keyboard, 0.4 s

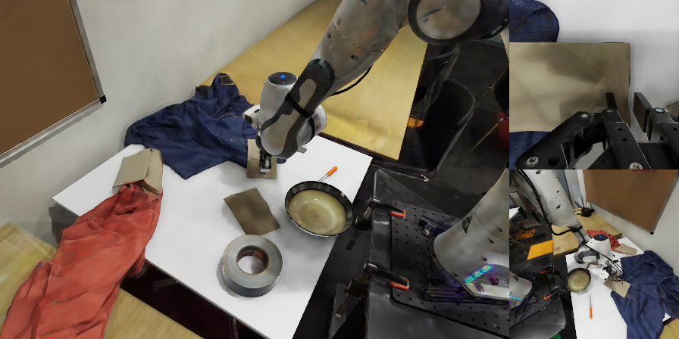R 87 685 726, -3 99 13, 1 13 -99, 24. Camera 731, 6 69 72, 100 -9 0

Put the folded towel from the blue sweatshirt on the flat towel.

> f15 j1 x1
